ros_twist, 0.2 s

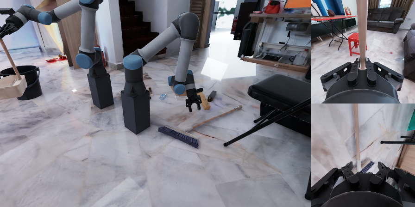R 300 -554 145, -34 -54 -77, -15 -78 61, 85. L -518 330 654, -76 -46 -46, -51 86 -1, 16. Camera -615 -1039 770, 62 60 -49, 69 -72 0

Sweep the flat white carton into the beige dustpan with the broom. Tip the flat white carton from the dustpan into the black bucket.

right_twist: {linear: {x: 0.000, y: -0.002, z: 0.003}, angular: {x: 0.00, y: 0.00, z: 0.00}}
right_gripper: {position: 0.085}
left_twist: {linear: {x: -0.087, y: 0.221, z: 0.042}, angular: {x: 0.01, y: 0.00, z: -0.92}}
left_gripper: {position: 0.000}
